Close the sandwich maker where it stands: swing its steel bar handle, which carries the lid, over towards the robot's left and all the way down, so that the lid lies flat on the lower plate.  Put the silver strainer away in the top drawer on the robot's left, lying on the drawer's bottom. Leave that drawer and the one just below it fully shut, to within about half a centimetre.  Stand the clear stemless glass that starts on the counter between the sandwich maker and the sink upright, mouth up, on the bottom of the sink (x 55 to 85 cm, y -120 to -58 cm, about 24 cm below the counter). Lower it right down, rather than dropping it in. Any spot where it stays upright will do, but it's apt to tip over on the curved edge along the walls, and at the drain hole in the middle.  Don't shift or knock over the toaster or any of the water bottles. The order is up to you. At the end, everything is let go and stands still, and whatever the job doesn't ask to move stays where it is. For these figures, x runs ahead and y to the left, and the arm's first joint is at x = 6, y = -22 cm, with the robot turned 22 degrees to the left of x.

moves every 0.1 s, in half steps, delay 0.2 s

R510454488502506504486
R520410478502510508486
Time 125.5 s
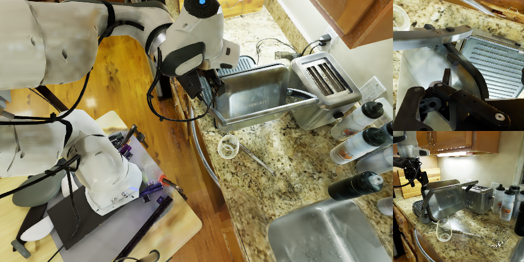C565 R510656364509598518444490582084e412557284

R539376453504516512489
R554360434505520513500
R563394420504522516500
R562434416504522516500
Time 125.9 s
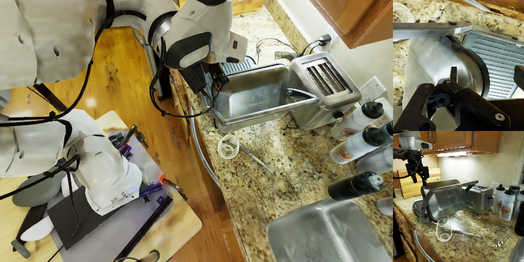C565 R513646361508598519447488584069e411558283

R562468419503520519500
R548490441501514515500
R550498445501510515500
R554500443501510515500
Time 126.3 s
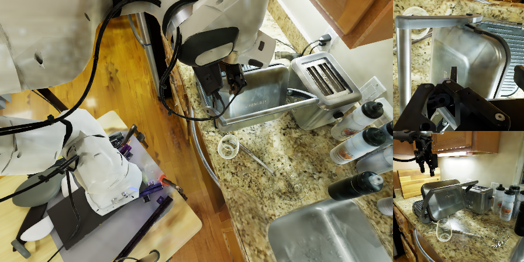C565 R523635349504598521459482589069e412558282

R561498435504510516500
R552496444503508514500
R556500442503510514500
R557504441504512516500
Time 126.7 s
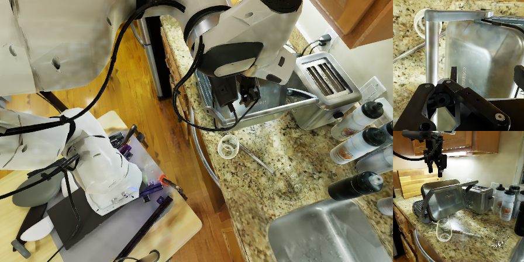C565 R530635341501598522466480592069e418556285

R558508438504512516500
R549530452503508514500
R536546470503504510500
R523554488502500508500
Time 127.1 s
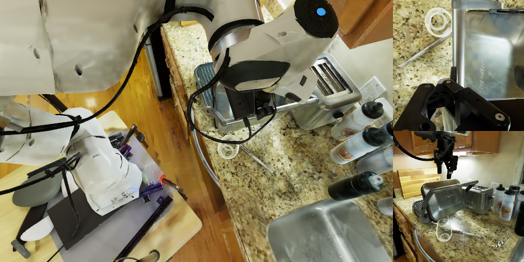C565 R538637332497597524474476594069e424555288

R515550499
R513542503
R509534504
R505528504
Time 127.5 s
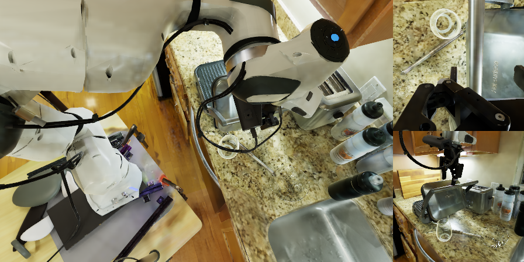C565 R541644330493597523476476594069e430555291

R500524504
R500524504
R498522505
R499524507
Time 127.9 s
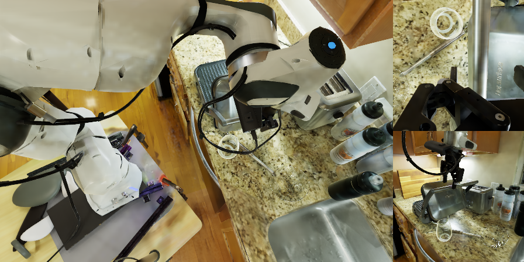C565 R542648331492597523476476594069e432555292

R499520507
R501514506
R501508506
R501506506
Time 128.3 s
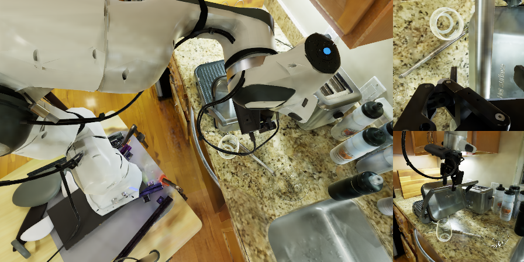C565 R542650331492597523476476594069e433555292

R500504504
R500504504
R499504503
hold
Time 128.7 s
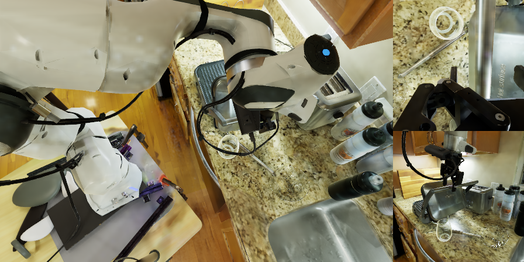C565 R542651331493597524476475594069e433555293

hold
hold
hold
hold
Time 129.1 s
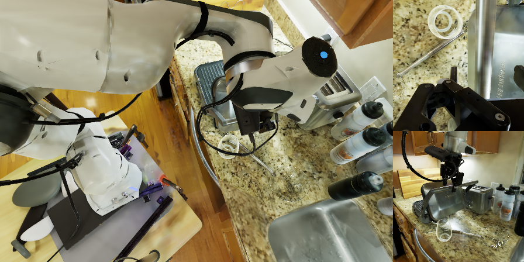C565 R542652332493597524475475594069e433555293

hold
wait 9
R500500500500500500460
R500500500500500500460
R500500500500500500460
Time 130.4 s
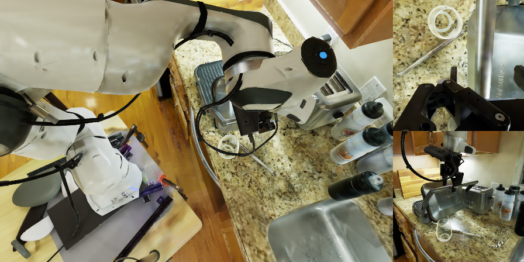C565 R542651331493597525475474593068e432555292

R500500500500500500460
R500500500500500500460
R500500500500500500460
R500500500500500500470
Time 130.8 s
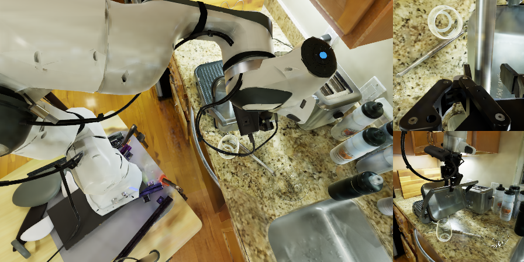C565 R542651331493597525475474593035e432555292

R497498508500500500479
R498498510500500500479
R498498510500500500479
R498498510
R498498510
R498498510
R498498510
R492484529495498498490
R486470548492496497490
R480456571487496497490
R474448590486498498490
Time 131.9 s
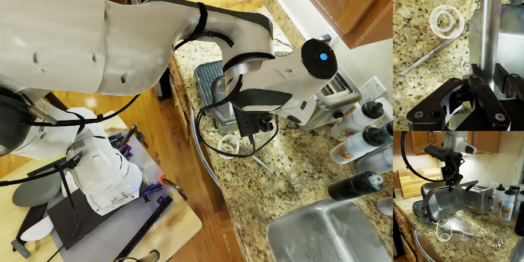C565 R542651331494597524475475594021e432555292

R472442602486500498490
R469448610487502500490
R469456610485502501490
R471466605485502501490
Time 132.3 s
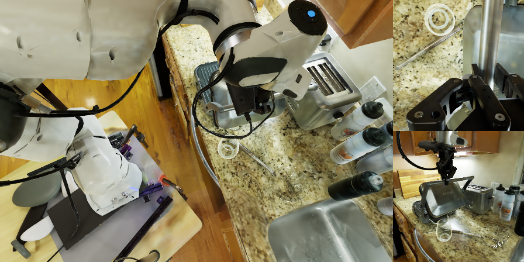C565 R539644340497599517472483595021e429555293

R473478600483502502490
R473486595481504503490
R475490592479504504490
R474498590480504506490
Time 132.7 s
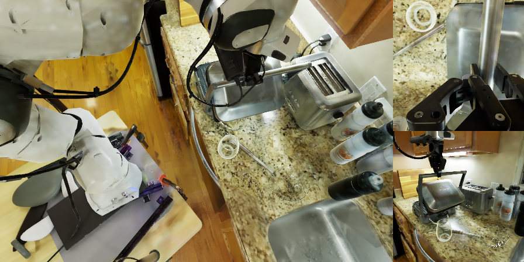C565 R535637356501599511471490595021e428555295

R475504587479504507490
R478508583478504505490
R479514581476506506490
R480518578475506504490
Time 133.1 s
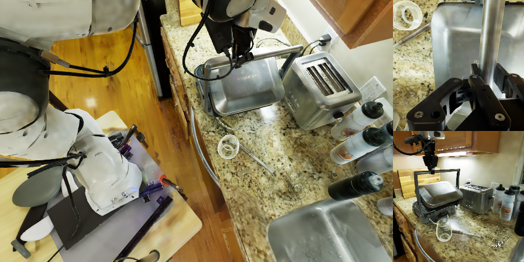C565 R530635372503600505471496596021e431555299

R480522575475506504490
R481528573477506503490
R483532572477506503490
R482534570477506503490
